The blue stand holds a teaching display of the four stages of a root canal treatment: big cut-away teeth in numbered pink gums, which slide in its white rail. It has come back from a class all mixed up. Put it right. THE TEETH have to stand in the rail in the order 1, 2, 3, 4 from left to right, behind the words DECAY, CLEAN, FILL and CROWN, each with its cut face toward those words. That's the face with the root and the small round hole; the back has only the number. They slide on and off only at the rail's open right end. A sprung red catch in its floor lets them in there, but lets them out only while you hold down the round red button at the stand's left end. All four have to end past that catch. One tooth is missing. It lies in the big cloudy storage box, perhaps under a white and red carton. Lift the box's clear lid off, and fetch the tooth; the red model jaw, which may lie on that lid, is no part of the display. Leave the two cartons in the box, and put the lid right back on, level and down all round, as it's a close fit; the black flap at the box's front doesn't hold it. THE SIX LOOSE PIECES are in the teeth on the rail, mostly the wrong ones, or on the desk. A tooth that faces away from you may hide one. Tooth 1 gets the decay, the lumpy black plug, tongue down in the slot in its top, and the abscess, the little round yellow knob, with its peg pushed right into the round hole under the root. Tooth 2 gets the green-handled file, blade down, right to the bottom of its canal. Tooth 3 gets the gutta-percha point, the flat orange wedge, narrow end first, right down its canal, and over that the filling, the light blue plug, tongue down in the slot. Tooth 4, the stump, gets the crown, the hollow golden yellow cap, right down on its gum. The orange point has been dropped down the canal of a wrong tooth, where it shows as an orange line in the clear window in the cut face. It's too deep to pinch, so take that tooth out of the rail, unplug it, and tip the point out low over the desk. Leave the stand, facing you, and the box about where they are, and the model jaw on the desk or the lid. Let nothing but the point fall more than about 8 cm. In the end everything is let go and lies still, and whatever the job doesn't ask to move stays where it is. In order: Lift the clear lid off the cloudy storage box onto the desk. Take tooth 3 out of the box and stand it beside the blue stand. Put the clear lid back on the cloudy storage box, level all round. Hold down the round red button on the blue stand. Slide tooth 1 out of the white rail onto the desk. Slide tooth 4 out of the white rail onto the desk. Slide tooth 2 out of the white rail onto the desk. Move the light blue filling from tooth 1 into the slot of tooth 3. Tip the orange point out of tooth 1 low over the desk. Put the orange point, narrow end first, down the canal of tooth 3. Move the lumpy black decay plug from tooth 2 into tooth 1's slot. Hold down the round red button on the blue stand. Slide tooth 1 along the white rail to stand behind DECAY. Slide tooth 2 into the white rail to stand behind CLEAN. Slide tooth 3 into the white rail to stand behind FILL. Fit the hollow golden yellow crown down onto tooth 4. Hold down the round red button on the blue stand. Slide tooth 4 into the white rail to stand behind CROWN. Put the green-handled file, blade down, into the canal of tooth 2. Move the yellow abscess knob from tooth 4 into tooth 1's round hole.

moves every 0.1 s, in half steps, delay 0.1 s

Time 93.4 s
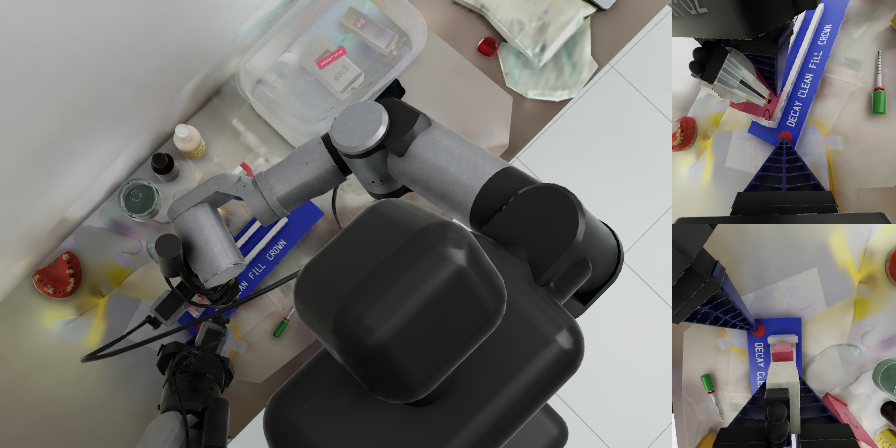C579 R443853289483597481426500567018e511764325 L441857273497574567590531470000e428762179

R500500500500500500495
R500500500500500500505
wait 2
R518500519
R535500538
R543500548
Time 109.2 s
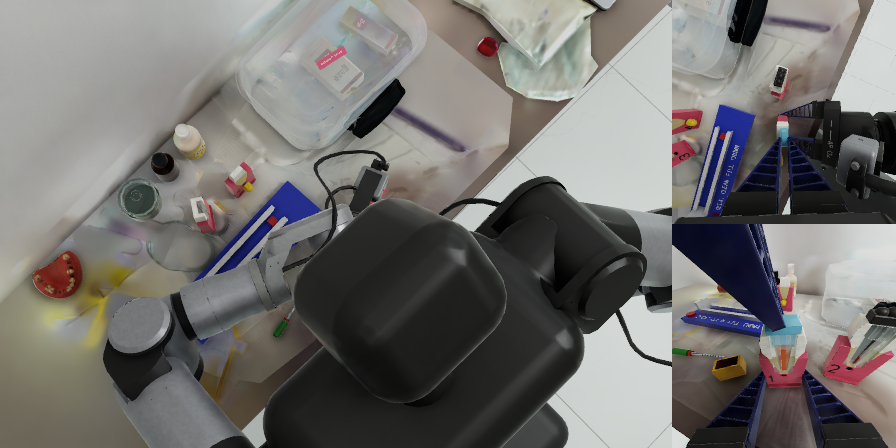C579 R505856312416537539542500591048e609777291 L507834311513594531592500462011e441763260

L471466493500498500490
L441494487503496500490
L431508480500494500490
R514490505500502500490 L437508480500494500490
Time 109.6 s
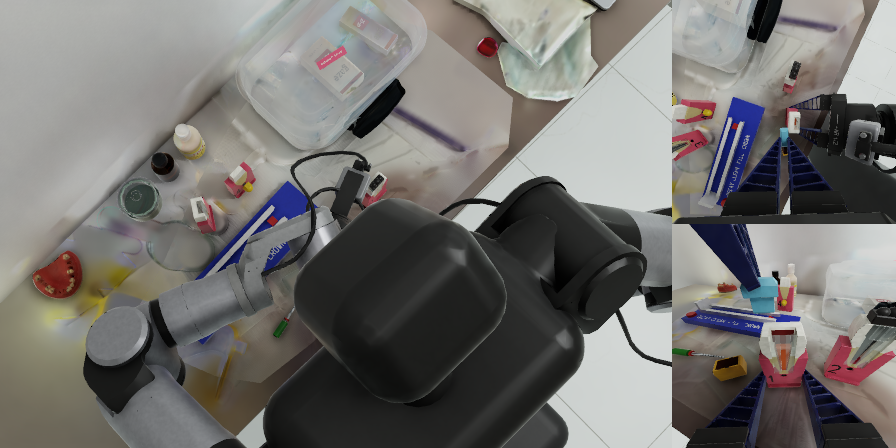C579 R505856312416537539542500591048e609777291 L497831309512594532594500465011e434761256

R524480509500504500490 L437508480
R530472512500506500490 L434508480500494500490
R543480521500510500490 L433508481500492500490
R558490532500512500490 L436506481
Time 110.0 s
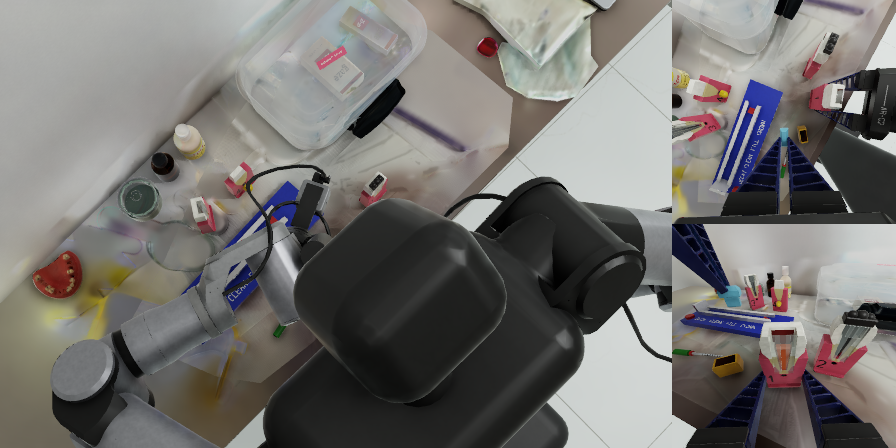C579 R511853315418538542546501589048e612773291 L483833304510594532595500469011e426760246

R564494534503512500490 L434506480500494500490e469500439
R539496520503506500490 L461504489e484506461
R538498521501506499490 L461504489
R549494535500510500490 L444504487503496500490
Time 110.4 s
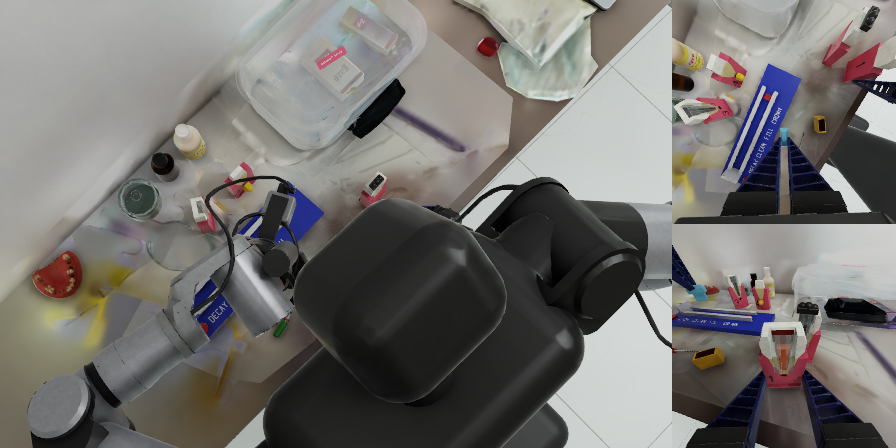C579 R521852321420537548552500586048e616769294 L473835301510594532596500471011e421759236

R560496544500514500490 L428510480500492500490
R534496526501508499490 L464504489
R529496530501506499490 L460504490500496500490
R540494545501510501490 L444506487501494499490
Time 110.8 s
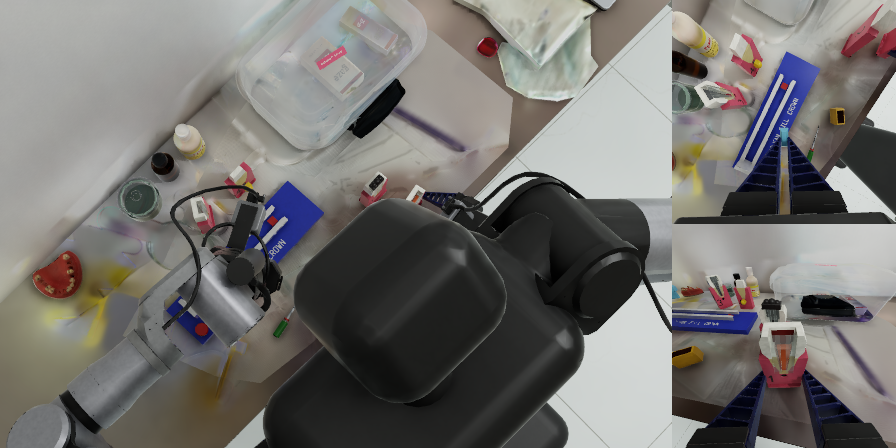C579 R530852328424538553558501582048e618765296 L463836298509594533597500475011e417756228

R550494558503512500490 L426510480501492501490
R530496533501508499490 L459504489
R525496537500508500490 L460504487500496500490
R530496550500510500490 L446506485500496500490
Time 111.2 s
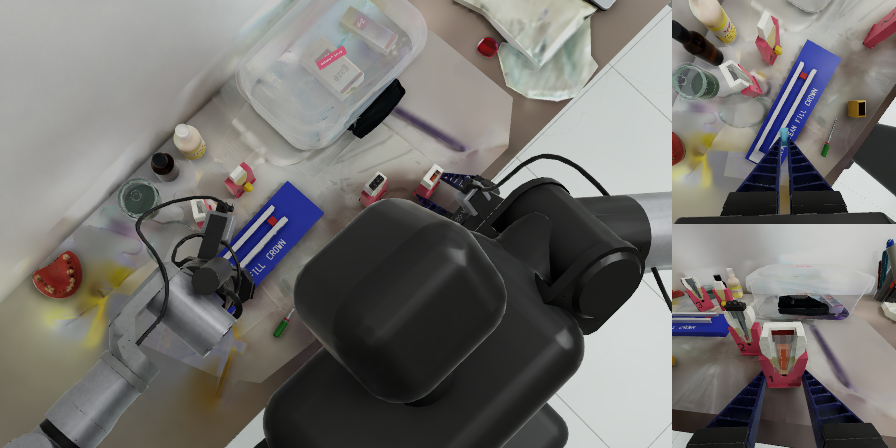C579 R537852337428538559564501577048e619763299 L453838295508594533598500478011e414753220

R536494567503512500490 L424510482499492501490e494492454
R517492540501508501490 L457504490e499500472
R516492542503506500490 L456504489500494500490
R519494556501510501490 L444506487501494499490
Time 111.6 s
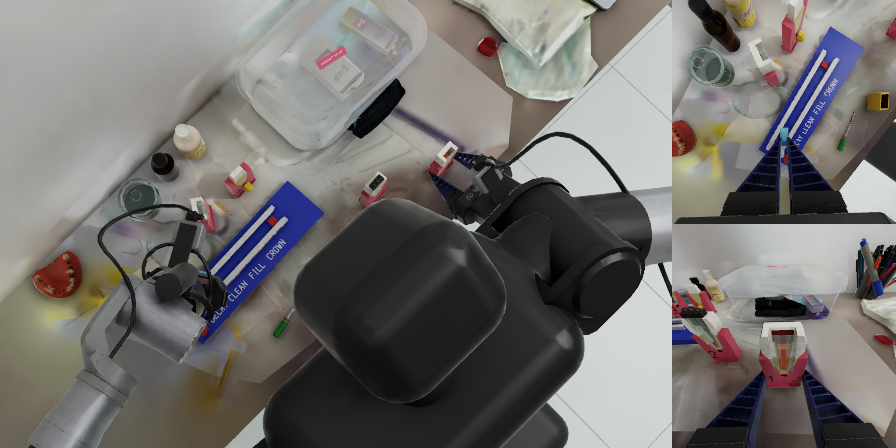C579 R543852347433538564569501572048e619761302 L442839292507594533598499481011e413752213

R524492571503512500490 L426510480501492501490
R512494543503506500490 L456504489
R509494544501506501490 L457504487500496500490
R511496559500510500490 L444506487500494500490
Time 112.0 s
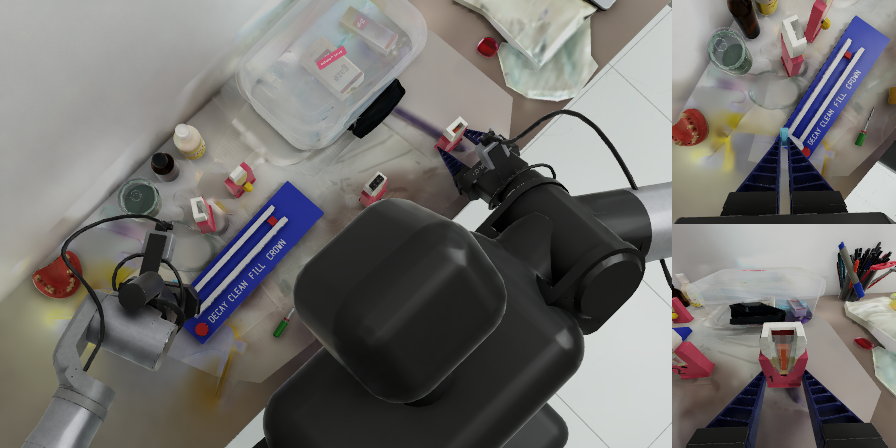C579 R547851359439538569575501566048e619761305 L429841288505594534599500486011e413749208

R514492576503512500490 L423510480500492503490
R506492544503506500490 L457504490
R503494544503506500490 L456504489500494500490
R505496559500510500490 L449506488501494499490
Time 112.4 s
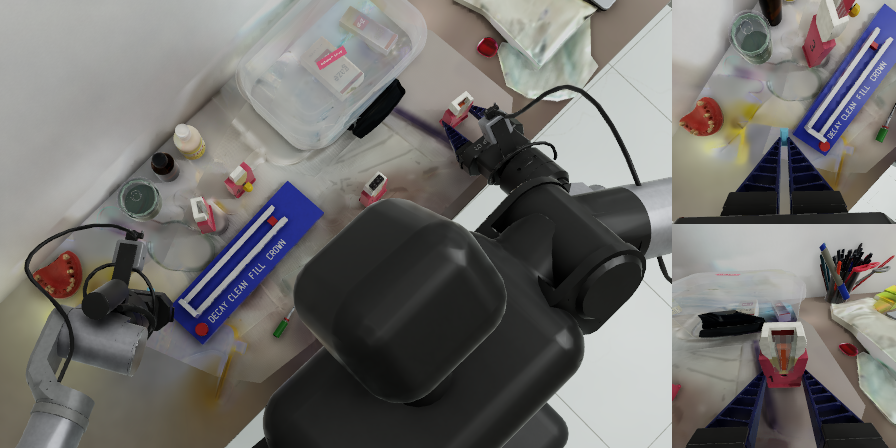C579 R550851368443538573579500562048e618761308 L421843286505594534599499488011e413747205

R506492576501512501490 L428508480500492503490
R502494545 L459504489
R499494516527482465490 L481498496
R499498501550464429490 L493498502
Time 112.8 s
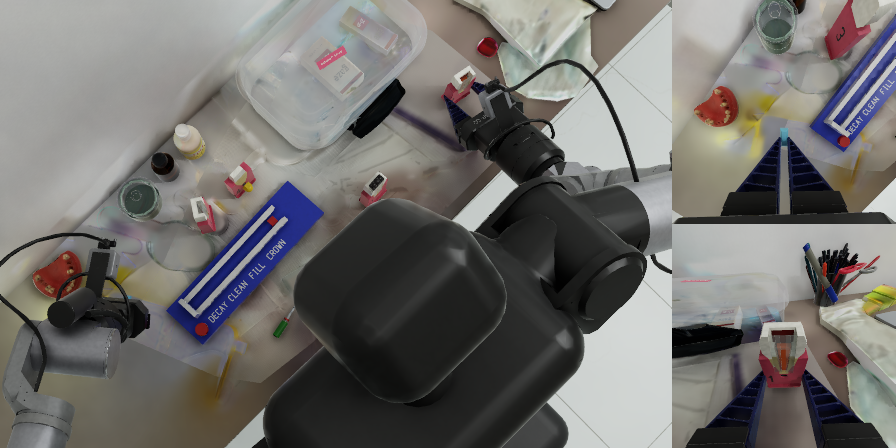C579 R551851378447538575573477564048e616763309 L412844283503594534600500492011e413746203

R497496500555462423490 L493498502e503508494
R494494500557460424490 L496498502e503508494
R494496500557460424490
R497498500557462421490
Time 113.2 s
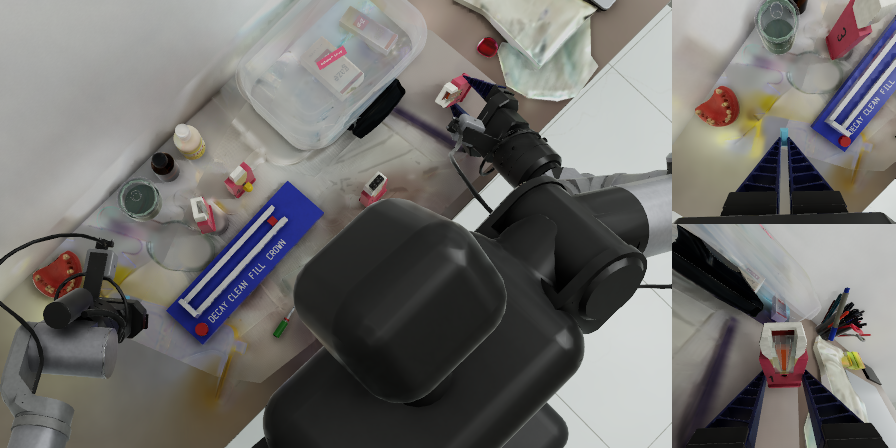C579 R551850378446538575530425559048e615765308 L411844283503594534600500492011e413747203

R496498499557462421490
R496496499555460423490
R496494502540472445490
R493492505526482466490e498506490
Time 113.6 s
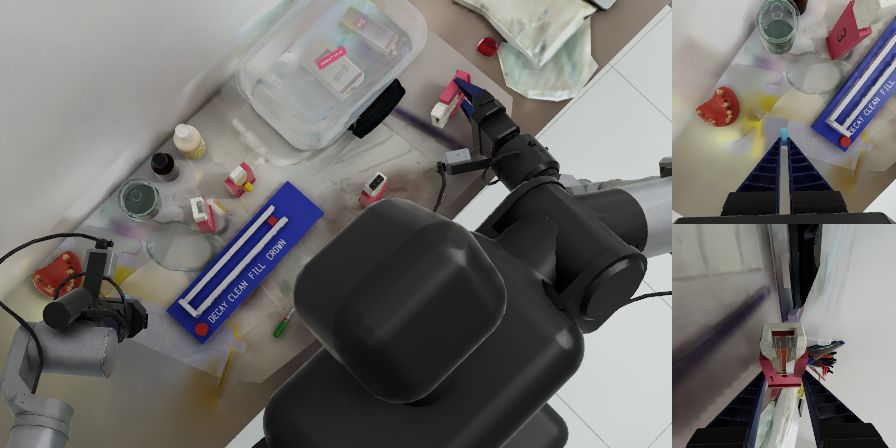C579 R550850378447538576471408526048e614767307 L411844283502594534600500492011e413747203

R487490505522484474490
R493490505522486471490
R490492502522486471490
R486490501520486472490
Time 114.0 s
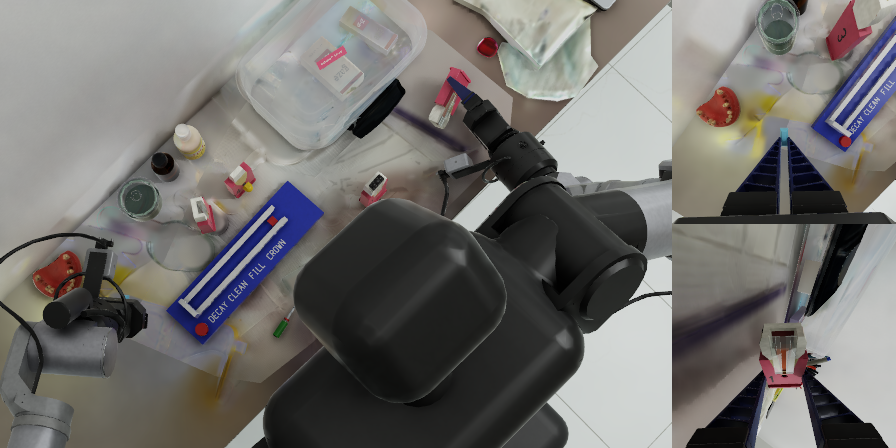C579 R548849379447538576450414508048e614768306 L411844283502594534600500492011e413747203

R483490501520486472490
R483486501520486475490
R480482498522486474490
R479478497520486472490
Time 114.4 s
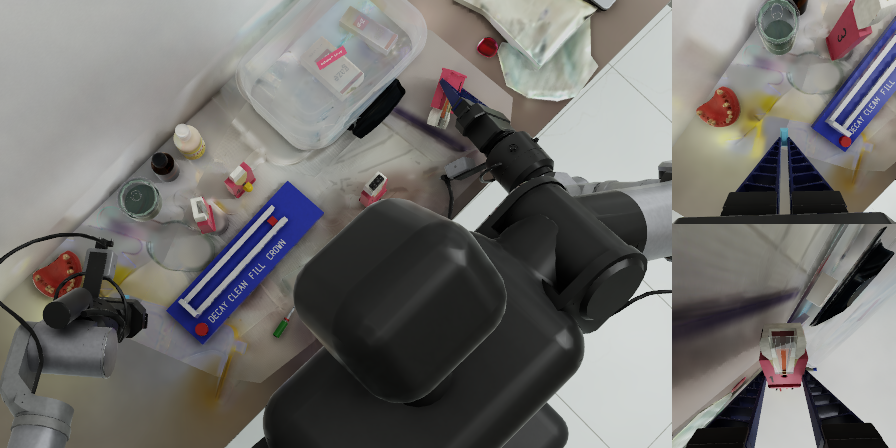C579 R545847379447538576432427488048e614768306 L411844283502594534600500492011e413747203

R480478495519486474490
R481478494520484472490
R483478495520486475490
R484482494516490480490
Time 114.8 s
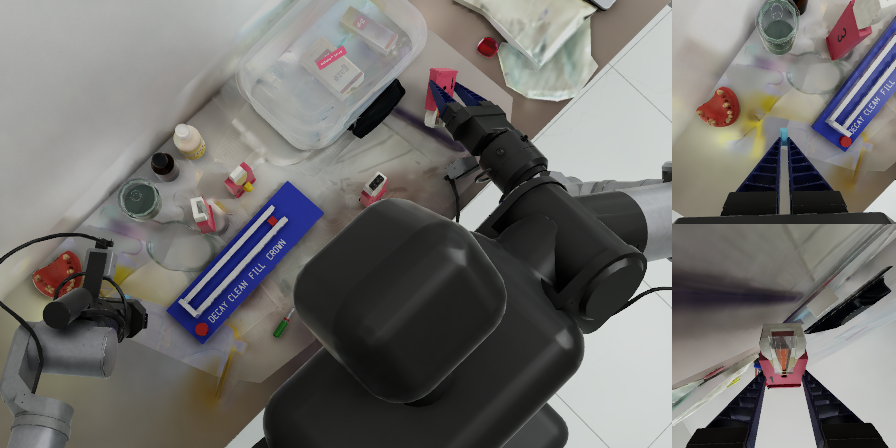C579 R541843378447538576420448470048e615767306 L411844283502594534600500492011e413747203

R488486495512492484490
R491490497507494493490
R494492497504496493490
R493490496508494488490
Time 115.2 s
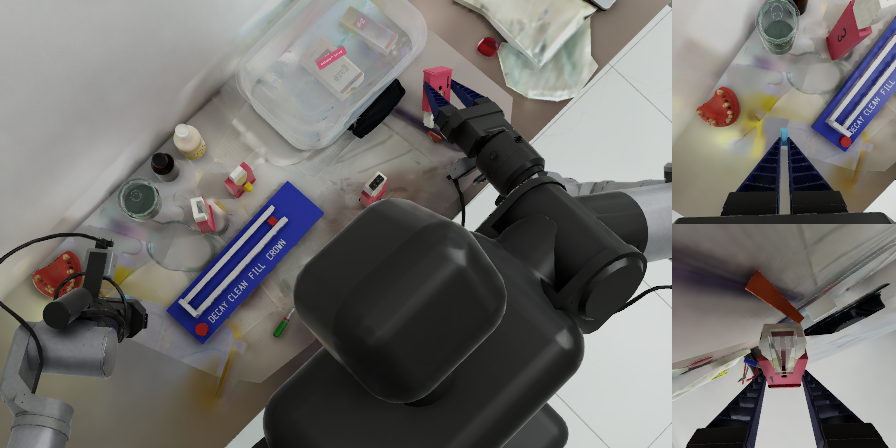C579 R540842378447538576418455465048e615767305 L411844283502594534600500492011e413747203

R490488496510494490490
R490490496510494490490
R493490496508494491490
R494492497504496496490
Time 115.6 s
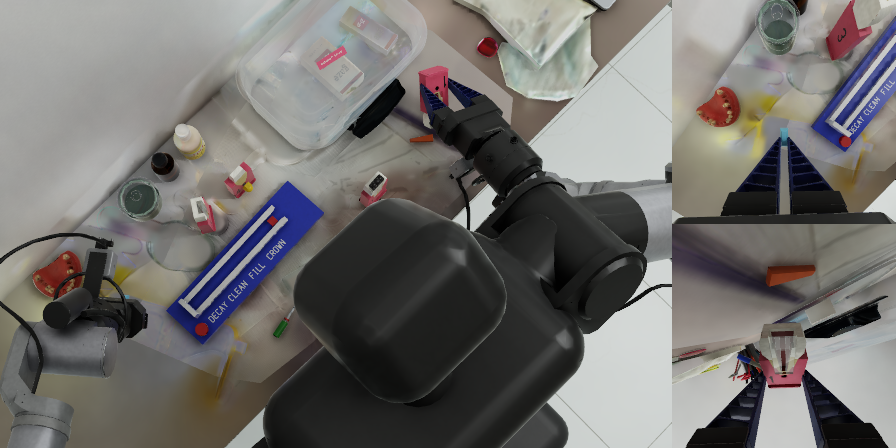C579 R538841377446538576416464459048e615766305 L411844283502594534600500492011e413747203

R497492497
R499494499
hold
hold
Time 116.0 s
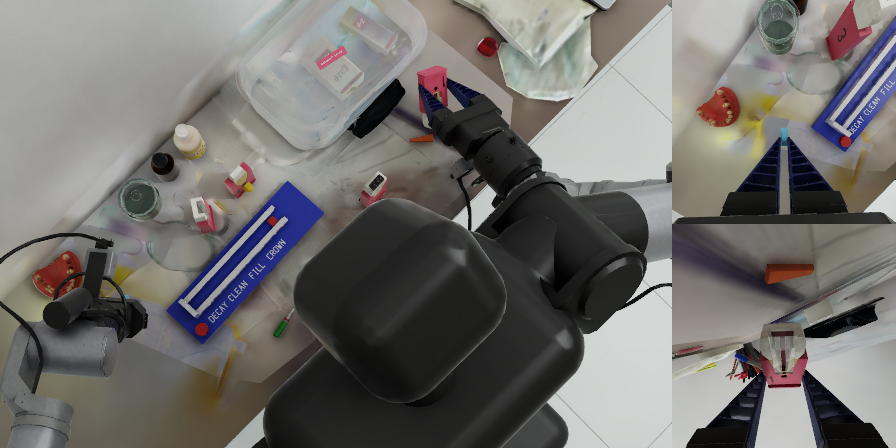C579 R538840377446538575416464458048e616765305 L411844283502594534600500492011e413747203

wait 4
R500474500
R500450500
R497464500477518533490
R499488499453534568490
R497500497445538577490
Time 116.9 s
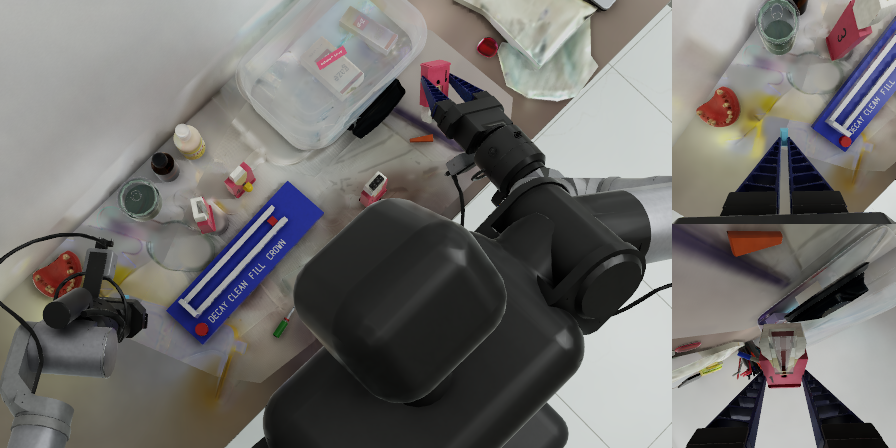C579 R538833377446537576425439477048e618762304 L411844283502594534600500492011e413747203

R500500500445538577490
R499498499445540580490
R500500500445540577490
R499500499445538577490
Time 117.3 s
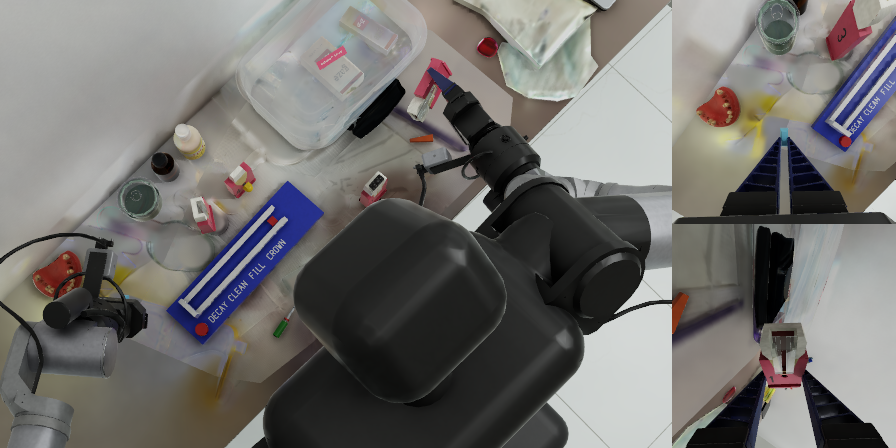C579 R538834377447538576473408527048e618764300 L411844283502594534600500492011e413747203

R499498499446538578490
R500498500445540580490
R500498500443538579490
R500498500445538577490e495514452
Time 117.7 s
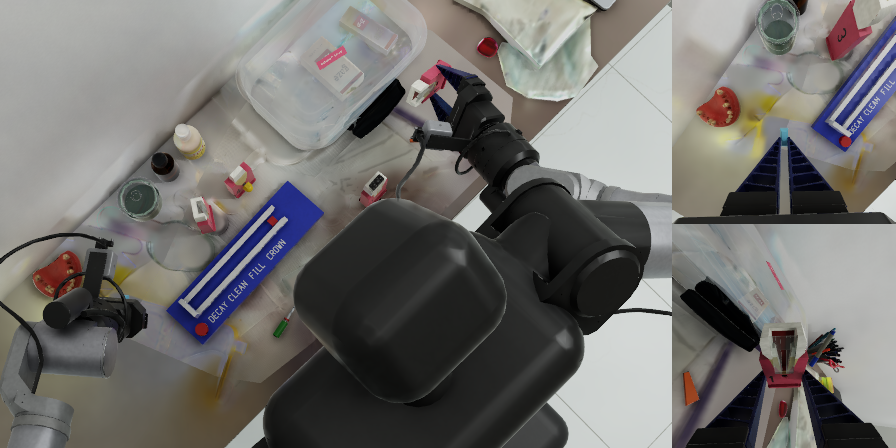C579 R538834376446538575545437564048e618765293 L411844283502594534600500492011e413747203

R501498501445540577490e489520444
R503498503446542578490
R502496504446540578490
R476464505469520545490
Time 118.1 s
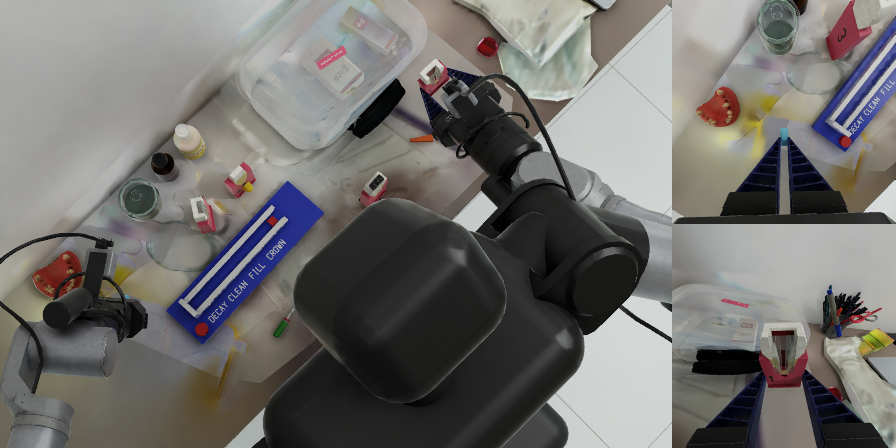C579 R538834376446537575580495560048e618766289 L411844283502594534600500492011e413747203

R452430510495500509490
R421418497501492501490
R412426486500492503490
R418444476499492501490
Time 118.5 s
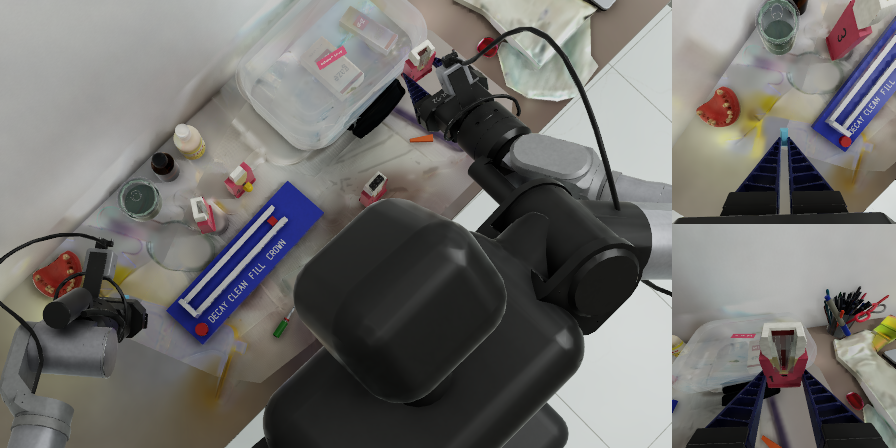C579 R526820377444538574580499560048e619762299 L411844283502594534600501492011e413747203

R428458474499494501490
R435468473500494503490e477526525
R434476469500494503490e471538514
R434484466
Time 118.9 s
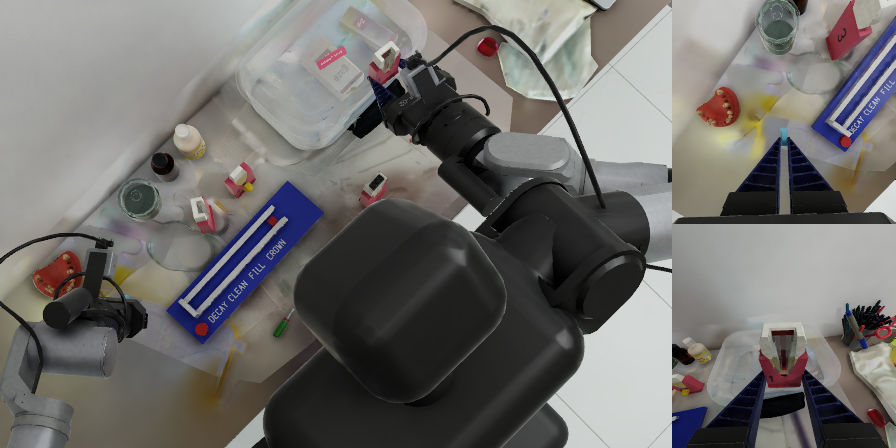C579 R513813372442538572577499563048e615766307 L411844283502594534600501492011e413747203

R434484463500496503490
R435492459500494503490
R436500457
R437504456499496501490
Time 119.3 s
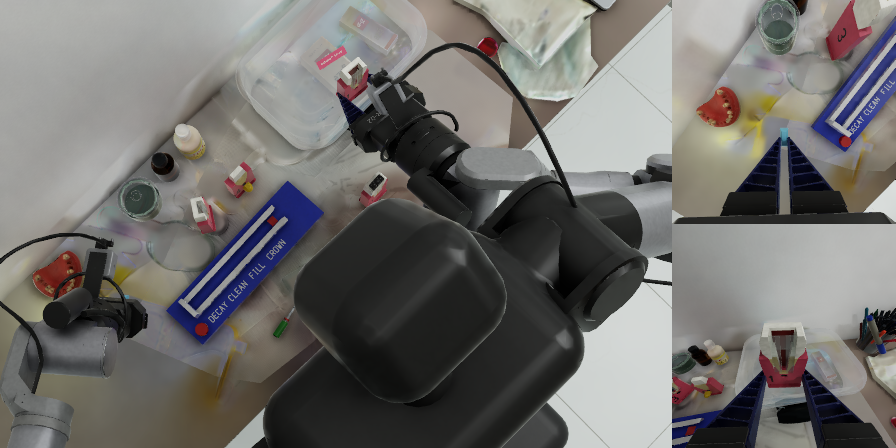C579 R500812364440537571576499565048e607775307 L411844283502594534600501492011e413747203

R442512454499494501490
R446520452
R449526452499496501490e455544463
R452532452499494501490
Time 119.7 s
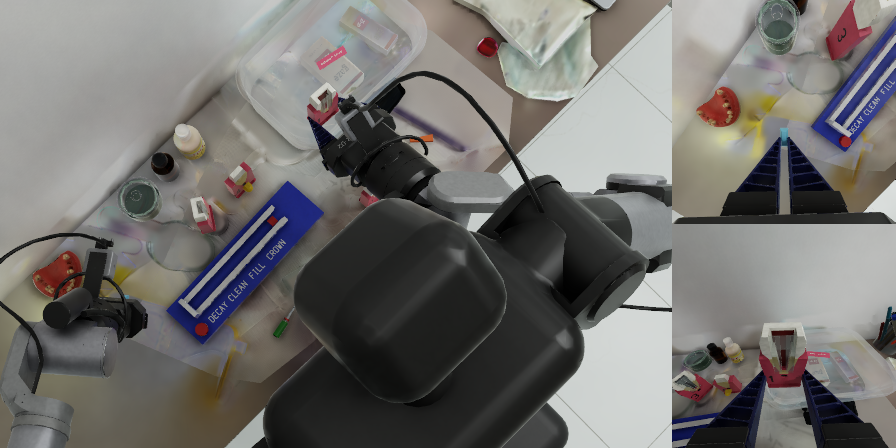C579 R489815354437537569574500567048e598784303 L411844283502594534600501492011e413747203

R457540452
R459542453499496499490
R464546453497494500490
R470550456
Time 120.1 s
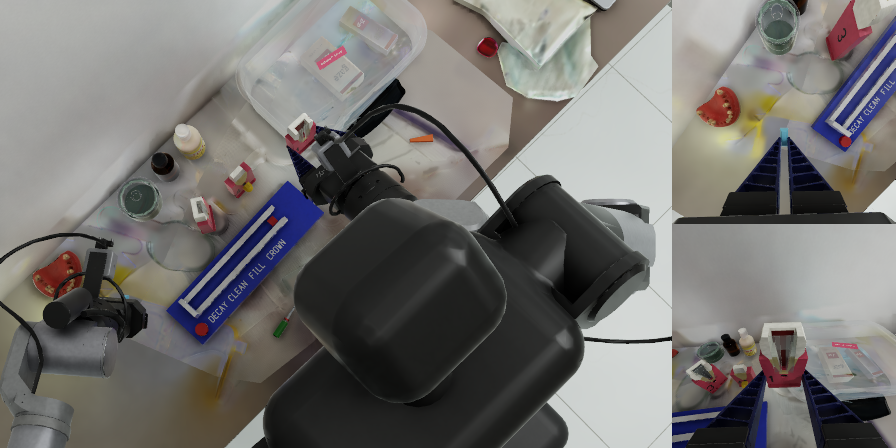C579 R481823345435537567572500570048e592790296 L411844283502594534600501492011e413747203

R474556454500496500490e479514458
R481562455499494499490
R489568459
R492562465499496499490
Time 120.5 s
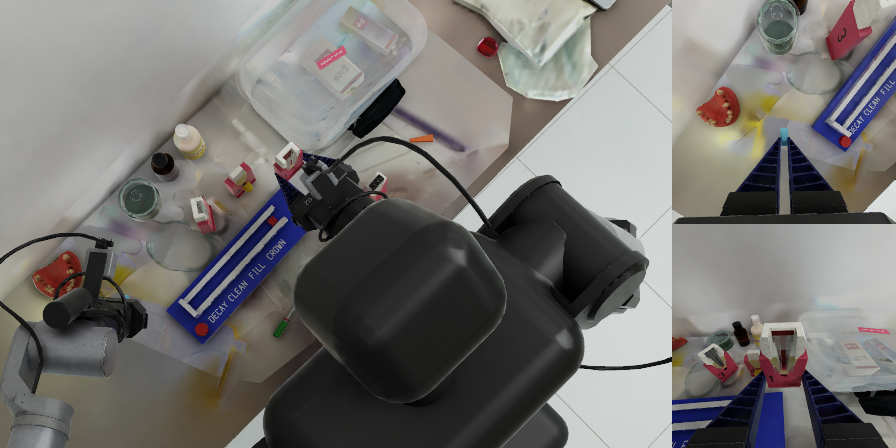C579 R478834338434537565570500572048e588792290 L411844283502594534600501492011e413747203

R493542475
R499534483
R498532482
R499534480499496499490
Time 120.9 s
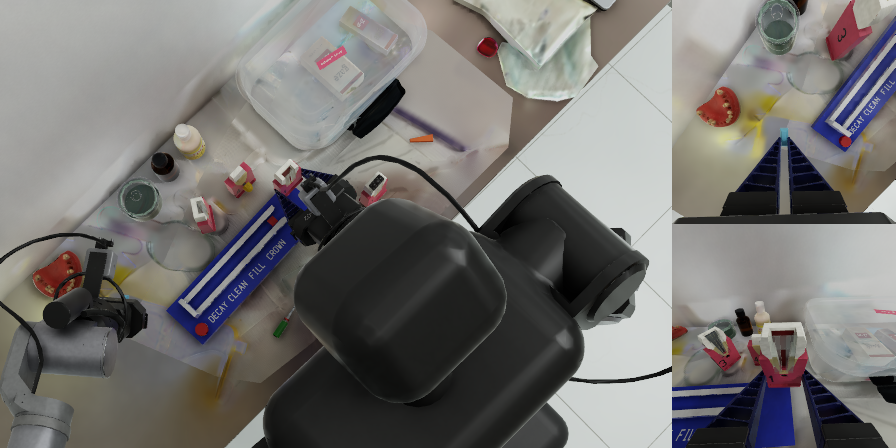C579 R477842334433537564569500572048e587793287 L411844283502594534600501492011e413747203

R499528486
R500522489
R498518490
R497514489
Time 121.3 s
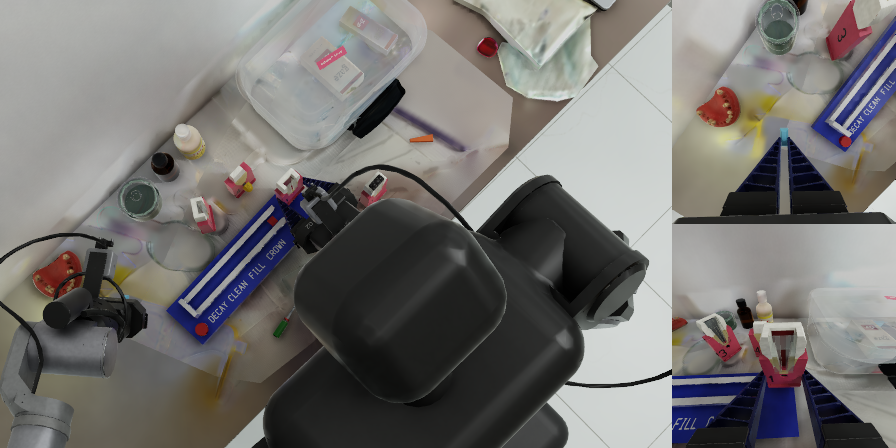C579 R477846332432537563568499573048e586793287 L411844283502594534600501492011e413747203

R498512490e496502513
R497512492e498502517
R496508496
R498508496
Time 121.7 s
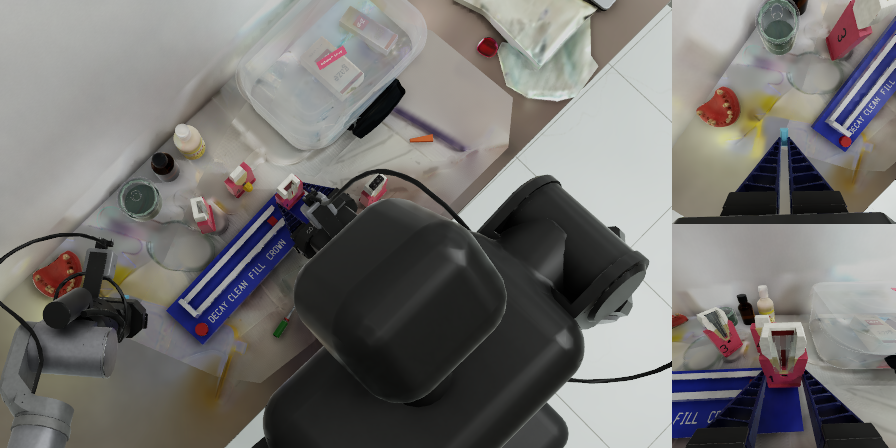C579 R477849331432538563568500574048e585793288 L411844283502594534600501492011e413747203

R498508496
R496504496
R496500496
R494498497
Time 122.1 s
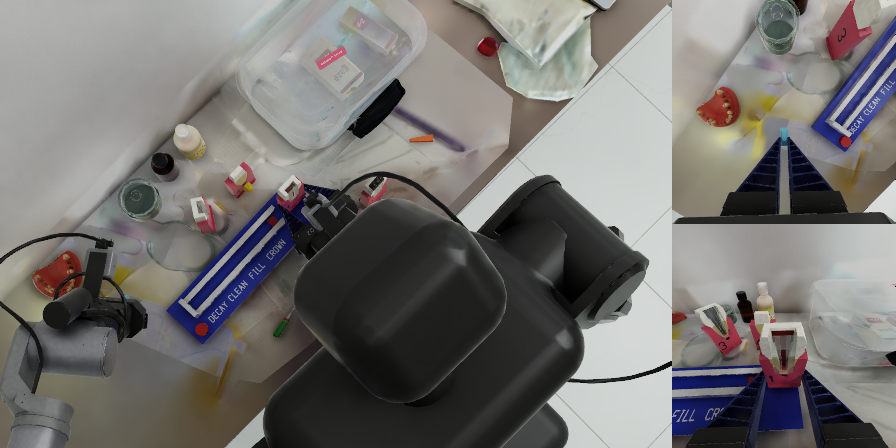C579 R478850330432538563568500573048e585793288 L411844283502594534600501492011e413747203

R496500496
R496500496
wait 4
R500504500500498500490
R500508500
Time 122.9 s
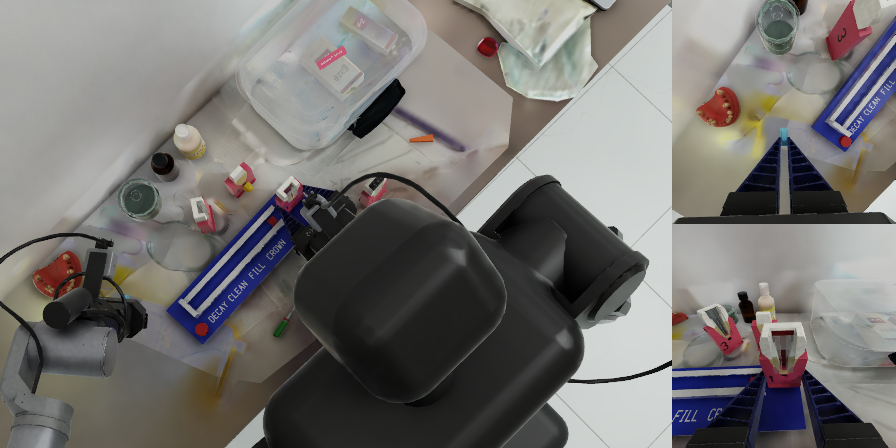C579 R477850330432538562567500574048e585793288 L411844283502594534600501492011e413747203

R501510501
R501510501
R500508500
R500504500500500500515
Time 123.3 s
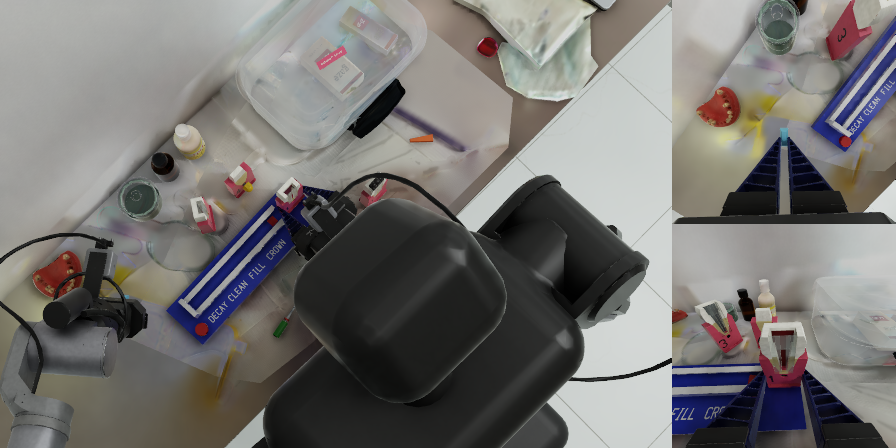C579 R477852330431538562567500574048e585794288 L411844283502594534600501492011e413747203

R500502500500500500515e499500510
R500500500500500500513e500500511
hold
R504502501
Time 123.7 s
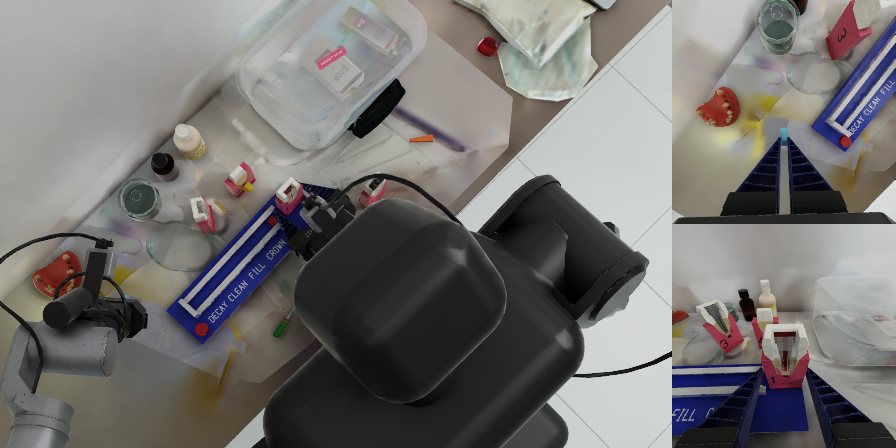C579 R477852330431537562567500574062e585793289 L411844283502594534600501492011e413747203

R503502503
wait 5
R501462499490500490500
R504424496481500479500
R500396494475500480500
R500398494475500480500
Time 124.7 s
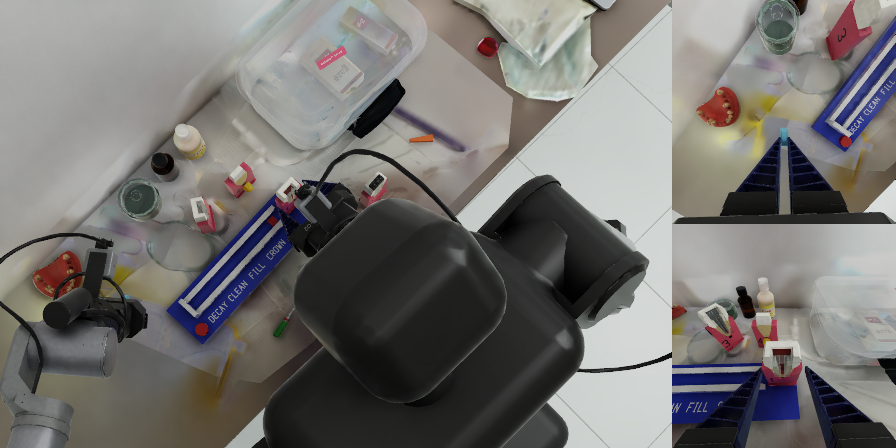C579 R479842329438555556567499574062e585793292 L411844283502594534600501492012e413747203

R504414501475504485500
R510428504474508490500
R523462513473514497500
R529482522472520507500
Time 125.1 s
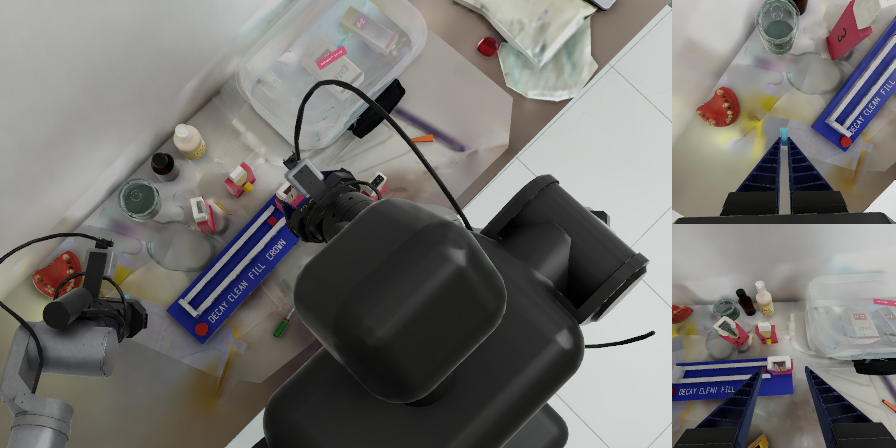C579 R482829329446570547571507570062e580795296 L411844283502594534600501492012e413747203

R542498522470526505494
R542500522472526504494
R540500521472526504494
R542500522472528504500
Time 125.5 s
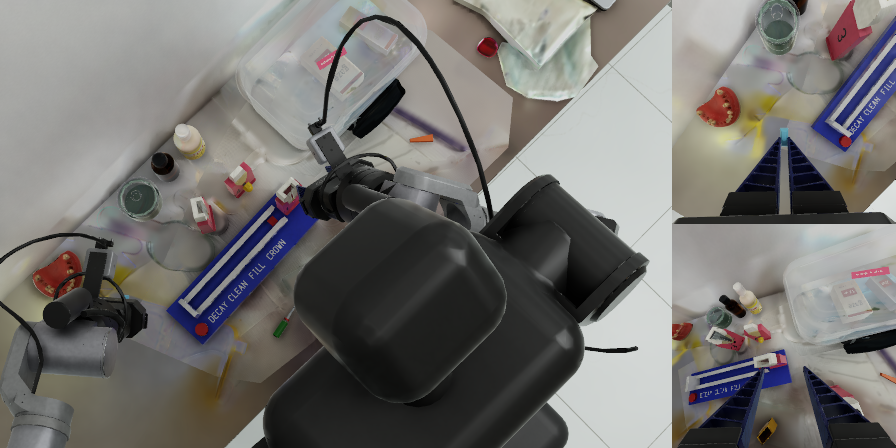C579 R490829333452579539581523553056e581794296 L411844283502594534600501492012e413747203

R540500521473528505500e513494509
R540502521473528505500e516492515
R542504522476528502494
R542504522476528502494
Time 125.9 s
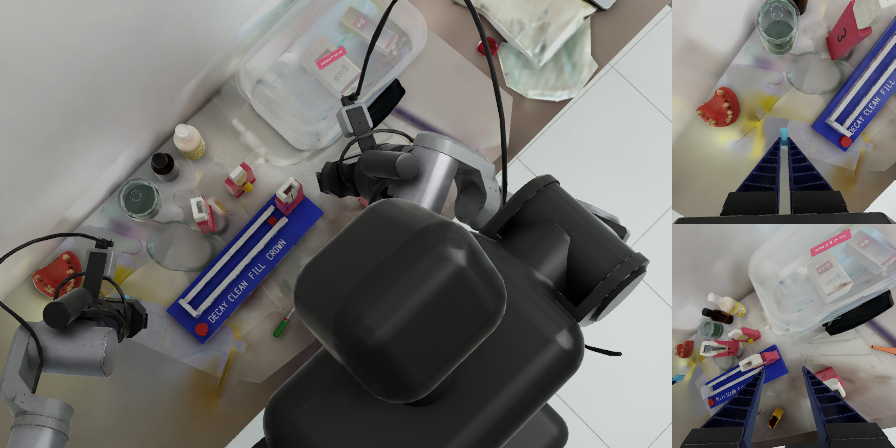C579 R499830337457584532589534530052e583794297 L411844283502594534600501492012e413747203

R542504520475528504494
R543506521475530504500e519490518
R543508521475532501500e523488522
R543508524477530501500
